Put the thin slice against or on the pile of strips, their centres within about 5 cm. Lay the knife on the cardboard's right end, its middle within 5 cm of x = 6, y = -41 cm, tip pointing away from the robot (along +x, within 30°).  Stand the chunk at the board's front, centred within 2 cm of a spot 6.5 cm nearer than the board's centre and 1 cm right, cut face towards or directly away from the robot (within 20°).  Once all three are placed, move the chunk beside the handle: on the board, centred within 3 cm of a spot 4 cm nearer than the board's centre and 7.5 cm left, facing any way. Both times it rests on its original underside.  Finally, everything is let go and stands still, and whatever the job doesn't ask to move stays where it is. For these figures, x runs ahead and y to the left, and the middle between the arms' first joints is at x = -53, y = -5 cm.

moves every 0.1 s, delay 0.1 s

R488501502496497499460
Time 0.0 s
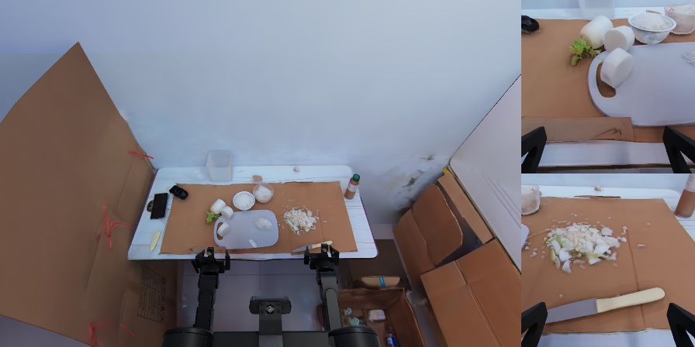C548 R562773388501536593600498500099e574771268 L446777386500538593600503499099e434771266

R476501504493494497460
R464497507493492497460
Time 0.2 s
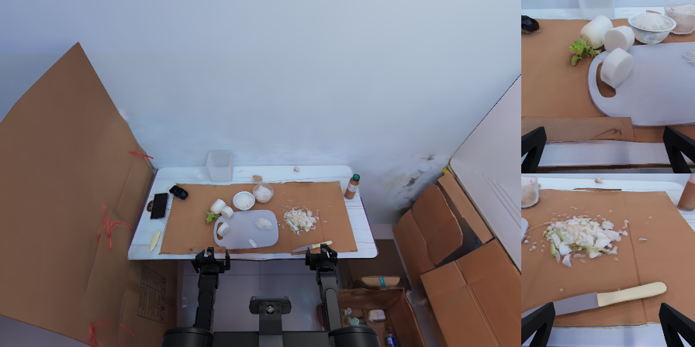C548 R560776387498543590600497503066e573771269 L446777386500538593600503499099e434771266

R459495510493491497473
R466494509495493498489
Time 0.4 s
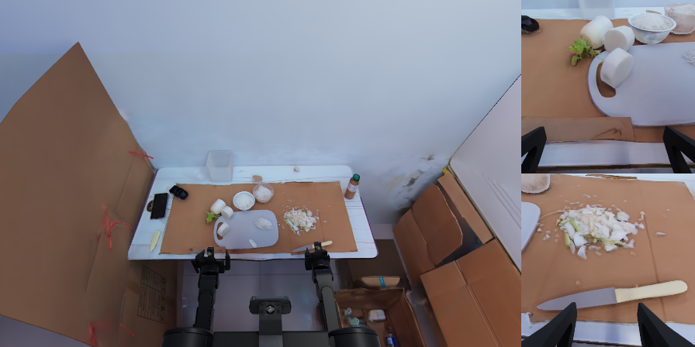C548 R552776389494549587599496509041e572772273 L446777386500538593600503499099e434771266

R468496508494493497500
R466499507492492496500
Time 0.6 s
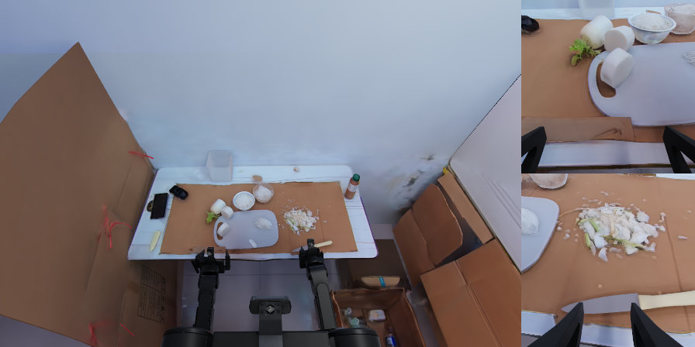C548 R547776389491553584599495514039e571772277 L446777386500538593600503499099e434771266

R465497509493492497500
R464498509493492497500
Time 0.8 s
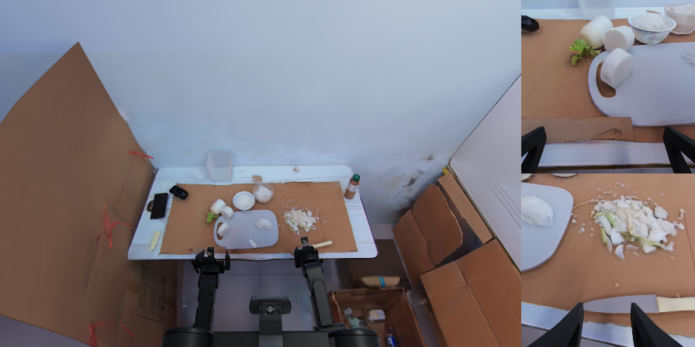C548 R539776390487558580598494520039e569772281 L446777386500538593600503499099e434771266

R463501508491492496500
R465500508492492497500
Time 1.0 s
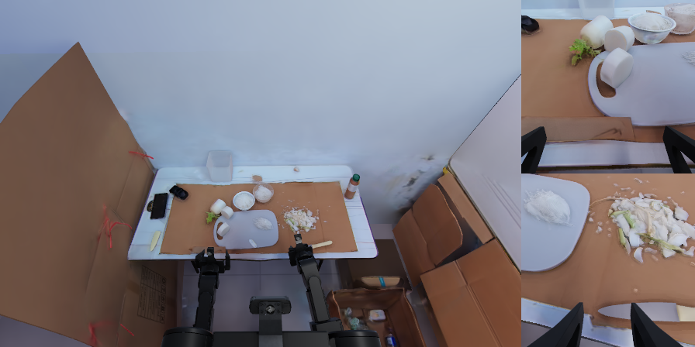C548 R533777391484565575596494526039e567772285 L446777386500538593600503499099e434771266

R464499509493492497500
R464501508491492497500
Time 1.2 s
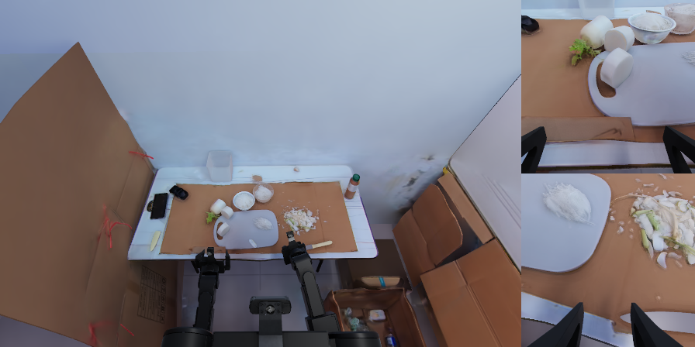C548 R527777392481569570595494531039e564771290 L446777386500538593600503499099e434771266

R465501507492492497500e492493531
R463499508492492497500e493492533
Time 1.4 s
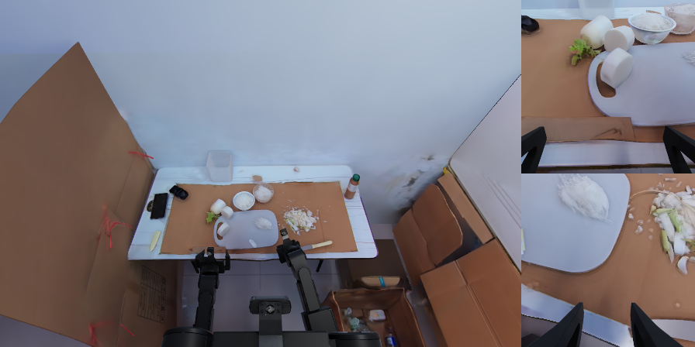C548 R520777393479573564593494537039e562770296 L446777386500538593600503499099e434771266

R463502507491491496500
R468502508492492497500
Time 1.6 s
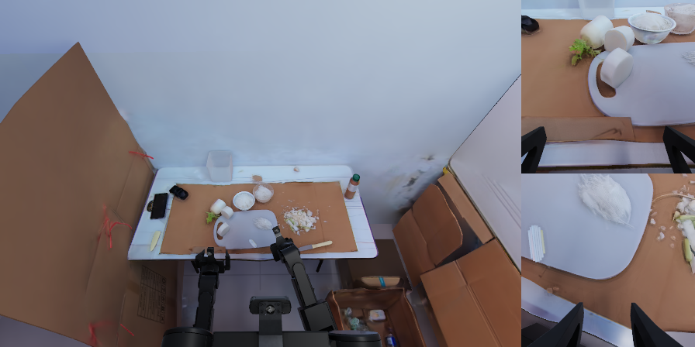C548 R514778394478578558590494542039e561769301 L446777386500538593600503499099e434771266

R463501507491492498500
R464502506491492497500
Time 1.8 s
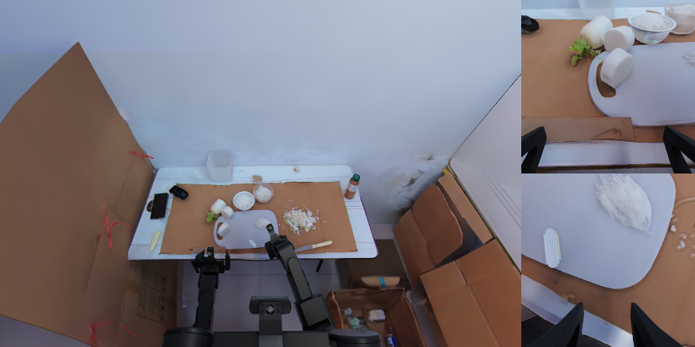C548 R508778394477582552588495547039e557767306 L446777386500538593600503499099e434771266

R469500506493493498500e496486531
R474500505494494498500e501486529
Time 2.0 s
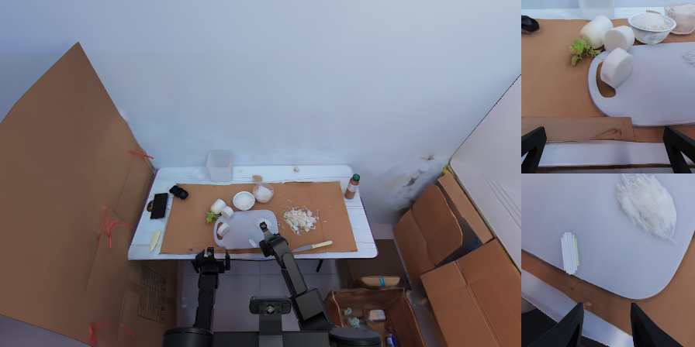C548 R500778395473585545585500552039e555765312 L446777386500538593600503499099e434771266

R484503505496495495500
R490504506495497497500
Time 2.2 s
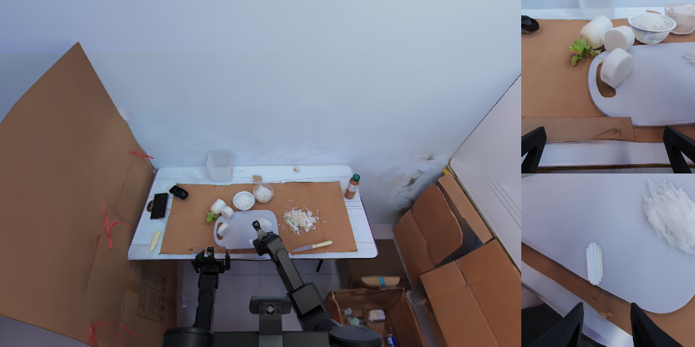C548 R497778396474587542583498555039e555763316 L446777386500538593600503499099e434771266

R488503503496497498500
R489499503e505490517
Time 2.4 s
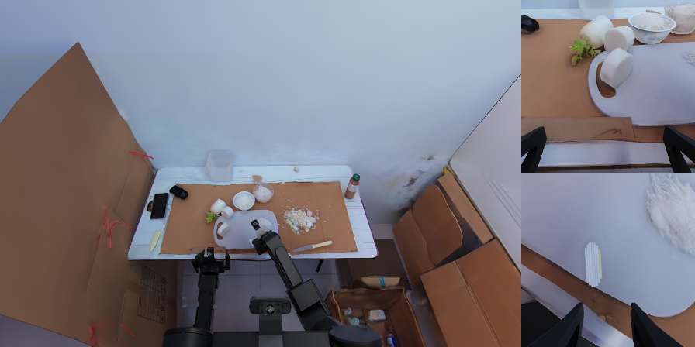C548 R496780396475589539583499556039e554762318 L446777386500538593600503499099e434771266

R489498502499498499500e508489518
R496500504500497496500
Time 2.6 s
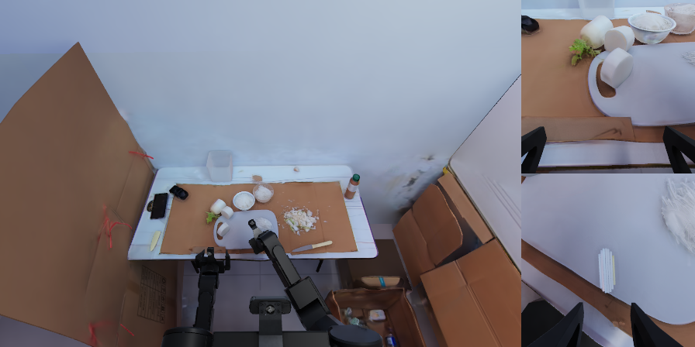C548 R491778395473589537581500559039e555760321 L446777386500538593600503499099e434771266

R500502505498498497500
R498502505498499498500
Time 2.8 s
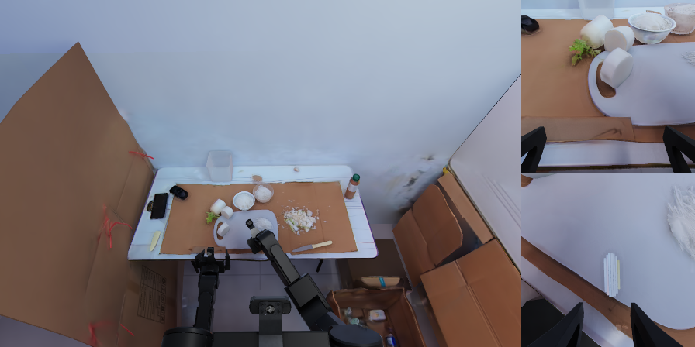C548 R491779396473589536581501559039e555759322 L446777386500538593600503499099e434771266

R495500505498499498500e506488517
R494500503e508487518
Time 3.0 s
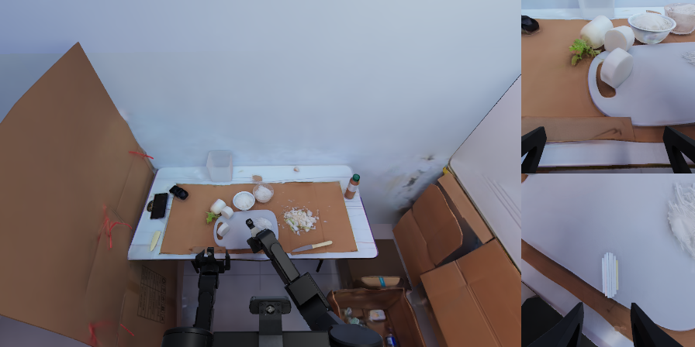C548 R489779396472590533581504559039e555758325 L446777386500538593600503499099e434771266

R500498505501498497500
R507502504
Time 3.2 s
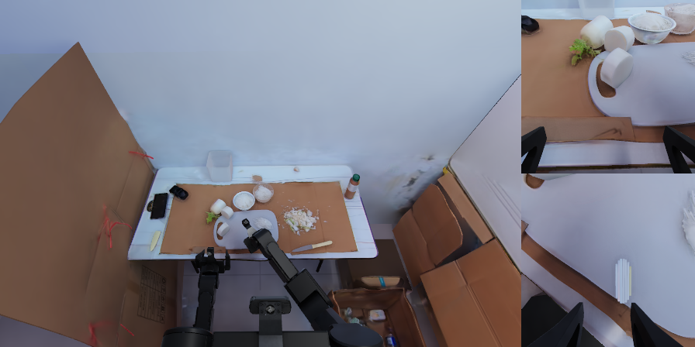C548 R487779396472590533579502561039e556756327 L446777386500538593600503499099e434771266

R507503504
R505501503
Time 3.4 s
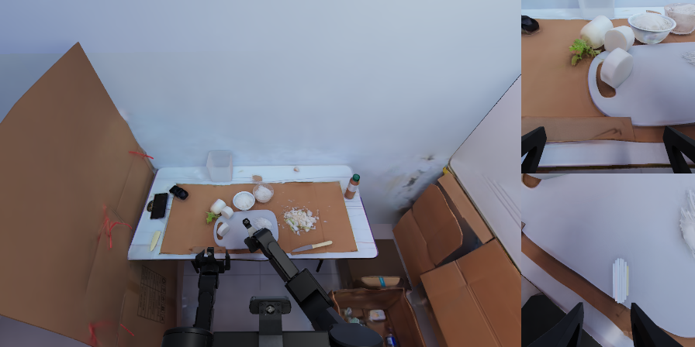C548 R488779396473590533579502561039e556756327 L446777386500538593600503499099e434771266

R505501503
R504500503
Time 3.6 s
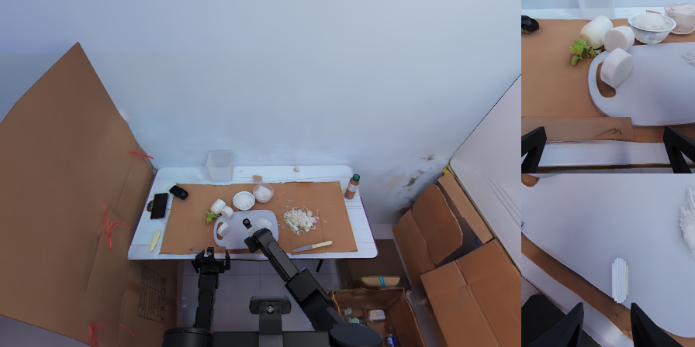C548 R488779396473591533580502561039e556756327 L446777386500538593600503499099e434771266

R503500503
hold
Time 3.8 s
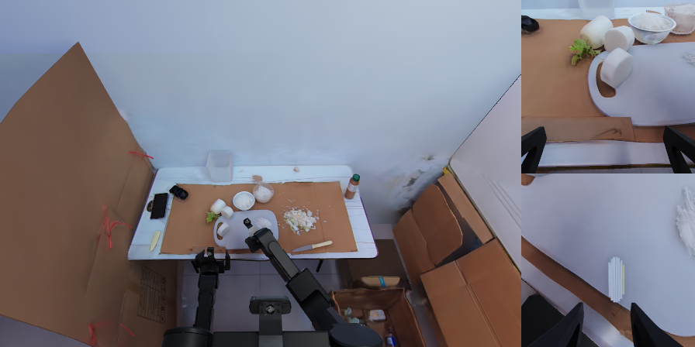C548 R489779397474591533580501560039e557756327 L446777386500538593600503499099e434771266

hold
hold
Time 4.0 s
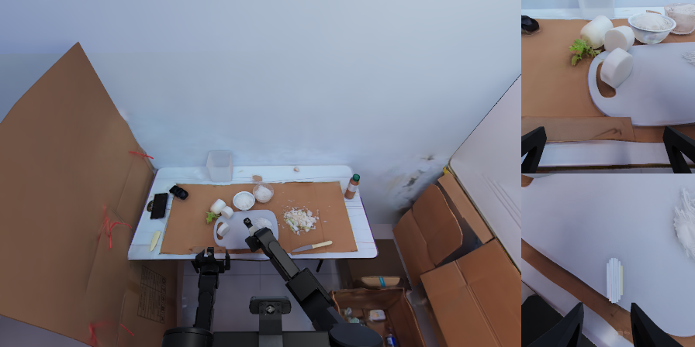C548 R489779397474591533580501560039e557755328 L446777386500538593600503499099e434771266

hold
R499509505
R498515509500499499500
R499516507
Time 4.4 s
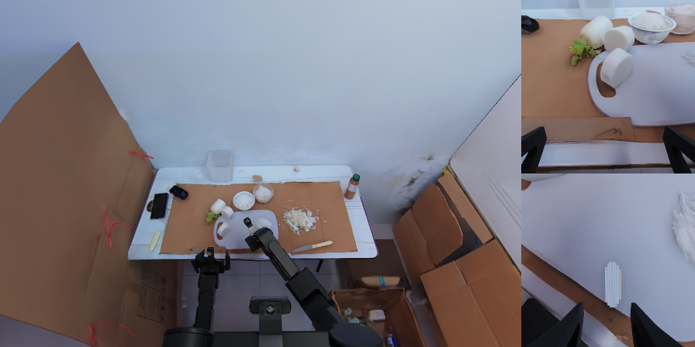C548 R489782399474590534580500560039e557755328 L446777386500538593600503499099e434771266

R496513504e503493509
R493511503e503492509
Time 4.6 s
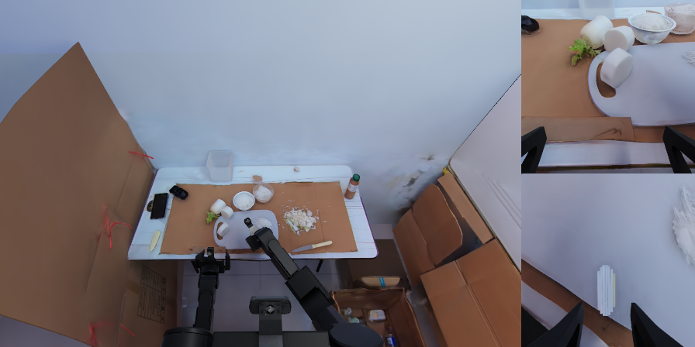C548 R487785400473591533579501561039e557753330 L446777386500538593600503499099e434771266

R498510505
R501510504
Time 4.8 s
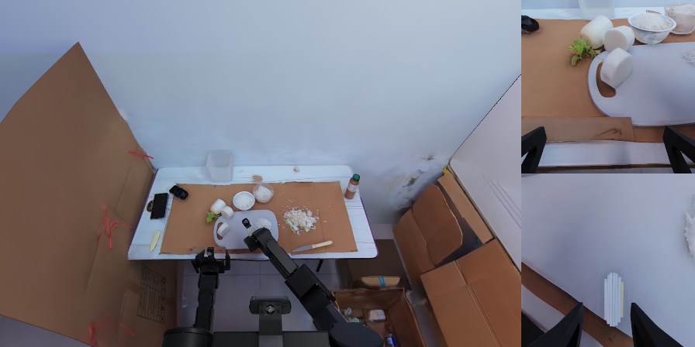C548 R487786401474591533579500561039e557753331 L446777386500538593600503499099e434771266

R500507501
R498506501
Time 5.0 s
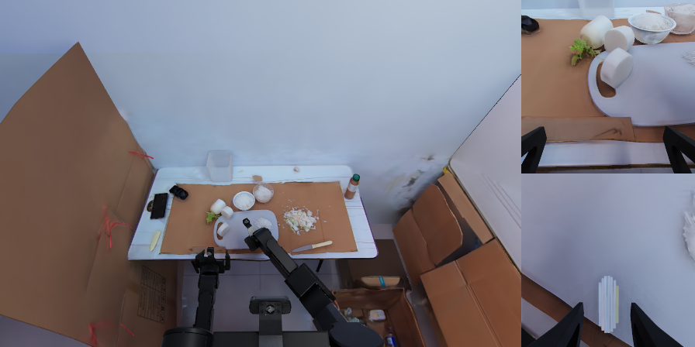C548 R488788402475591533580500560039e557752332 L446777386500538593600503499099e434771266

R496506502e502495506
R495507501e502494507
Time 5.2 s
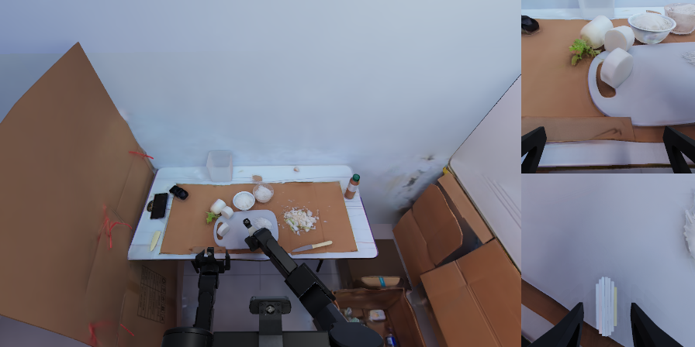C548 R487789402473591533580502561039e557752332 L446777386500538593600503499099e434771266

R499505502
R501503501
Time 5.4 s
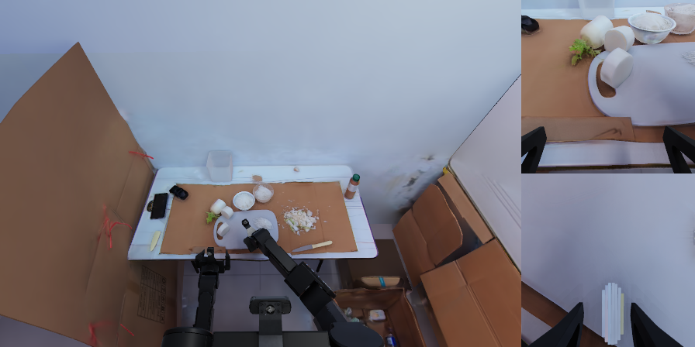C548 R486790402474591533579500561039e557751333 L446777386500538593600503499099e434771266

R501502500
hold
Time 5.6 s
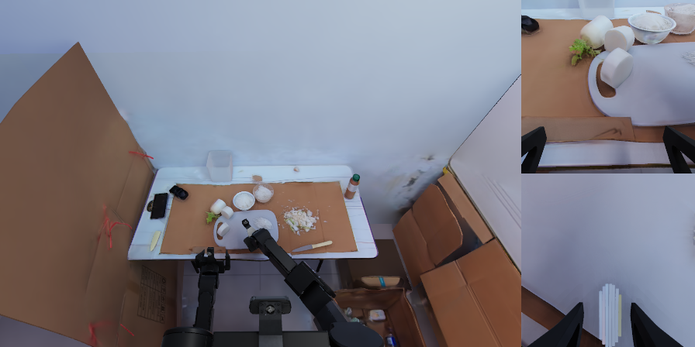C548 R487790402474591533579500561039e557751333 L446777386500538593600503499099e434771266

hold
R499500500500499500469
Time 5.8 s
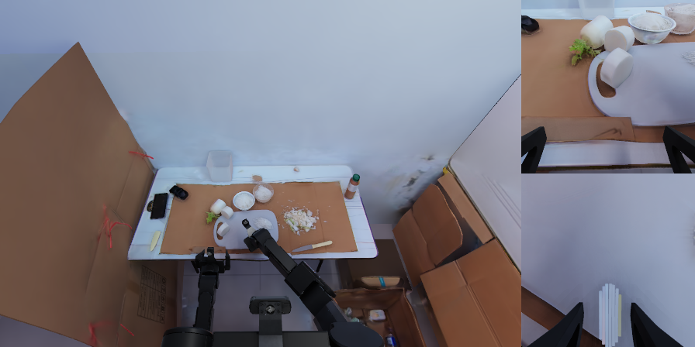C548 R487790402474591533579500561039e557751333 L446777386500538593600503499099e434771266

R500500500500499500469
R500500500500500500482
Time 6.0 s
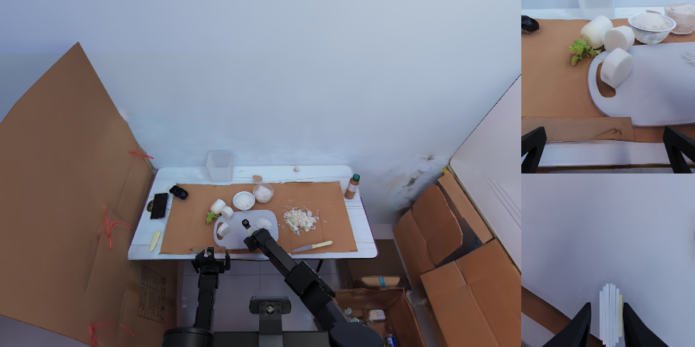C548 R486790402474591533579501561017e557751334 L446777386500538593600503499099e434771266

R500500500500500500492
R500500500500500500492
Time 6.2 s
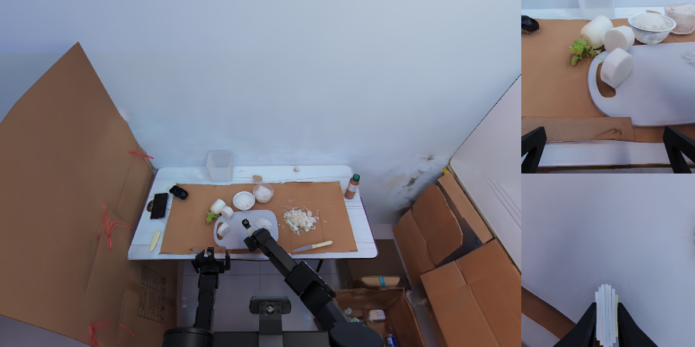C548 R487790402474591533579500561017e557751334 L446777386500538593600503499099e434771266

R500500500500500500492
R500491500
R500481500
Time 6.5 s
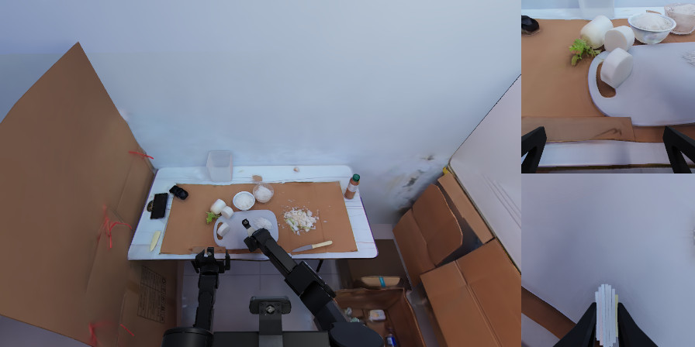C548 R487790402475591532579500561017e557750334 L446777386500538593600503499099e434771266

R498472501
R496465502502500502490
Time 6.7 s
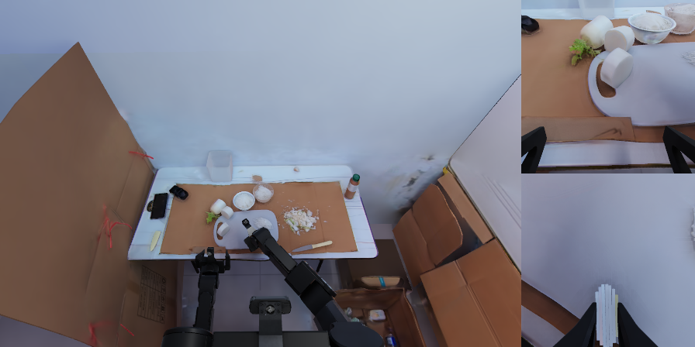C548 R487785402476592531579500561017e558750335 L446777386500538593600503499099e434771266

R496475502503499503490e505493507
R497486503503499503490e505495505
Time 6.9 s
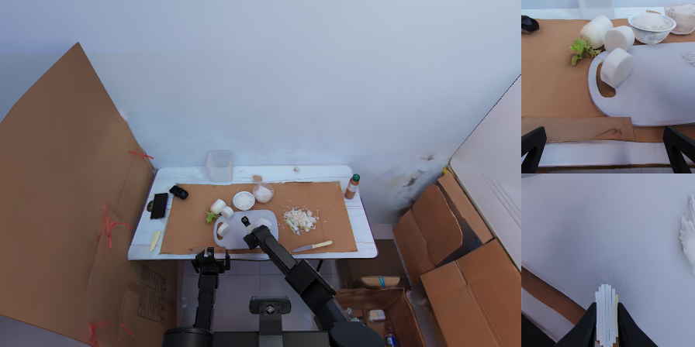C548 R486781402473591532579502561017e558749336 L446777386500538593600503499099e434771266

R503496502
hold
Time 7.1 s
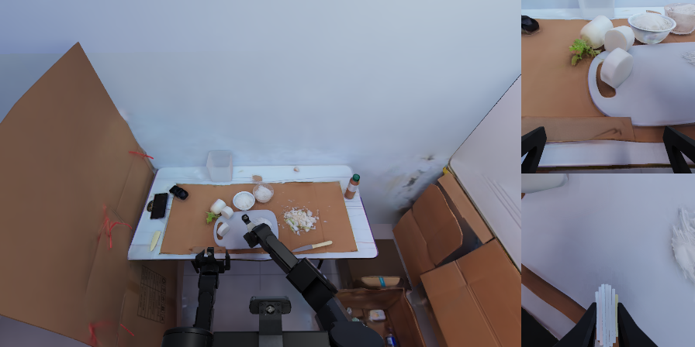C548 R487781403474591533579501561017e559748336 L446777386500538593600503499099e434771266

R498498498
R497498498
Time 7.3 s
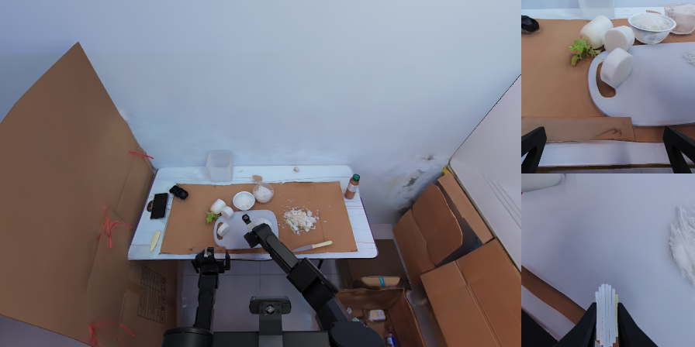C548 R487781403474591533579501561017e559748336 L446777386500538593600503499099e434771266

R498498498
R498499499
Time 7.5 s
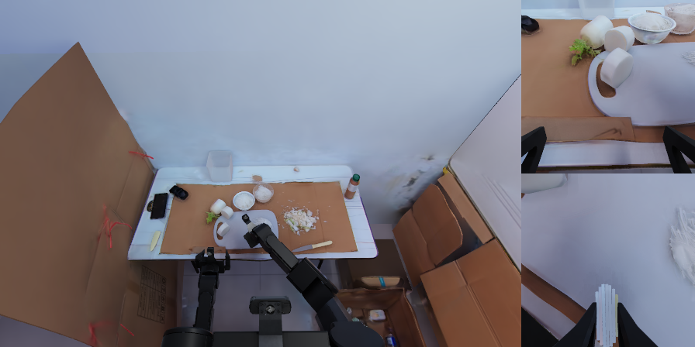C548 R487780403474591533579501562017e559748336 L446777386500538593600503499099e434771266

hold
hold
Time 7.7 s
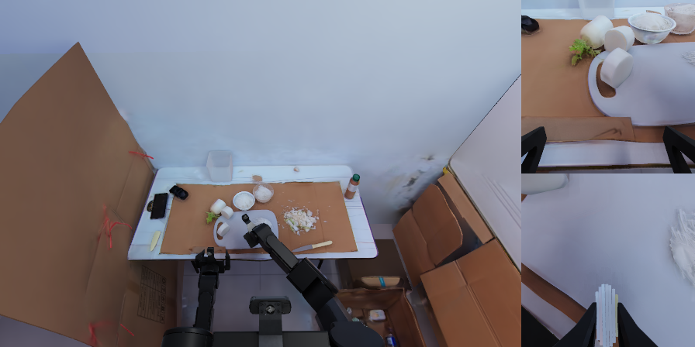C548 R487780403473591533579501562017e559748336 L446777386500538593600503499099e434771266

hold
R504498511499501500490
R510497523
R516496535
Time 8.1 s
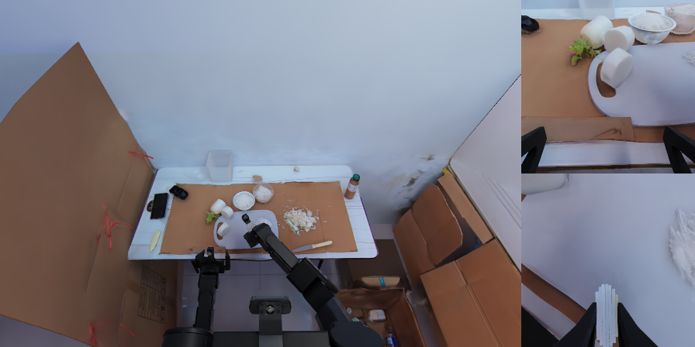C548 R487780405473591533578501562017e559746338 L446777386500538593600503499099e434771266

R519495540500503499490
R517498532499504499490
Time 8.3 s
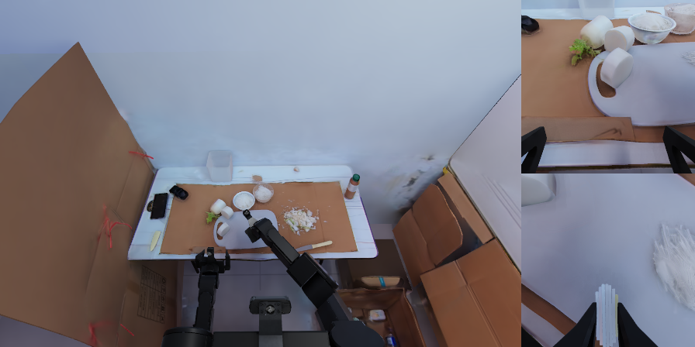C548 R490778412474590534578499562017e559743341 L446777386500538593600503499099e434771266

R516504527498504500490e502480516
R514508525498503500490e501481515
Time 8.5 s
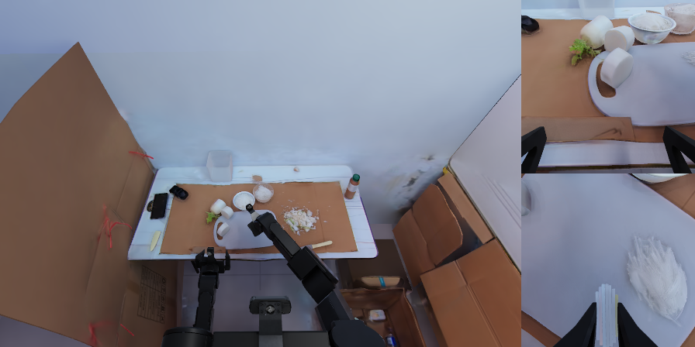C548 R491778417472590534580502560017e559739345 L446777386500538593600503499099e434771266

R517507525499502497490
R516509520498502499490
